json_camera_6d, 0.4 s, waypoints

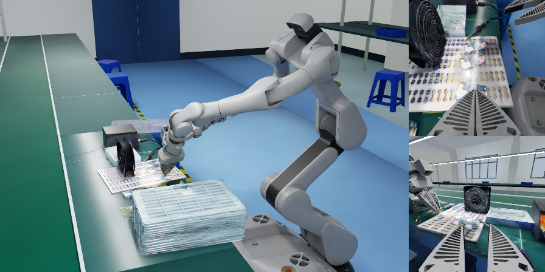R -153 25 2133, -68 44 -58, -71 -24 66, 54. L -165 151 1891, -23 60 77, 91 -15 39, 0. Camera 833, 0 -94 -34
{"right": {"position": [-0.153, 0.025, 2.133], "rotation": [-0.149, -0.868, -0.475, -0.715, -0.237, 0.658], "gripper": 0.054}, "left": {"position": [-0.165, 0.151, 1.891], "rotation": [-0.351, -0.786, 0.509, 0.907, -0.150, 0.394], "gripper": 0.000}}

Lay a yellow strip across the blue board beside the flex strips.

{"right": {"position": [-0.153, 0.025, 2.133], "rotation": [-0.148, -0.868, -0.475, -0.715, -0.238, 0.658], "gripper": 0.054}, "left": {"position": [-0.163, 0.157, 1.893], "rotation": [-0.322, -0.785, 0.529, 0.923, -0.137, 0.359], "gripper": 0.014}}
